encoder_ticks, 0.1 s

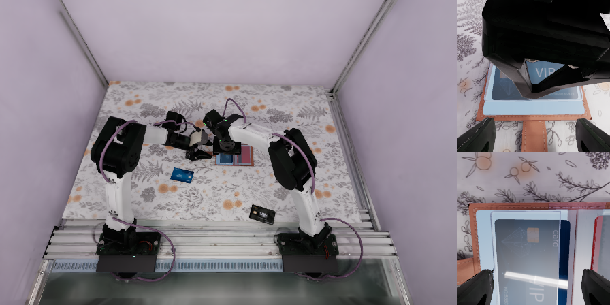R joints 43 127 97 -51 11 41, 360 -24 34, 23 -5 -97, -1 -100 5, 63. L joints -16 123 66 -7 60 60, 360 49 37, -3 -90 -44, -100 2 2, 58. Camera -110 4 850, 49 -4 -87, 0 -100 4
2533,3489,3148,1462,2172,2515,63,1861,3446,2798,1967,2732,2728,58

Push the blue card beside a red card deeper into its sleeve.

2538,3498,3155,1468,2174,2514,63,1861,3446,2798,1967,2732,2728,58
